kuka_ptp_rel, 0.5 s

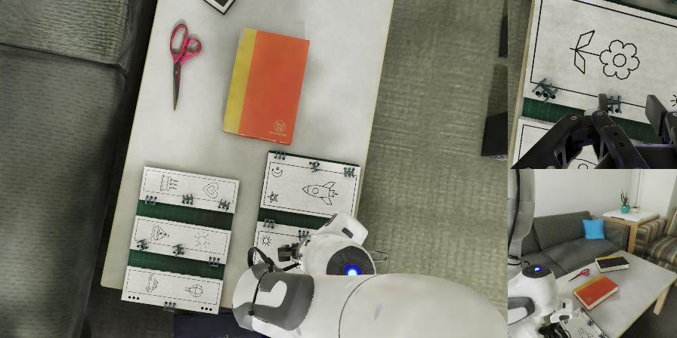R joints -9 69 5 -125 17 193 -29, 375 -46 66, -5 1 -100, -7 100 1, 42. Camera 506 109 965, 5 -5 -100, 0 -100 5

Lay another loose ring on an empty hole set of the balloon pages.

PTP_REL {A1 1.28, A2 -0.38, A3 1.21, A4 -3.14, A5 6.34, A6 -3.16, A7 6.05}
GRIP(41.6)
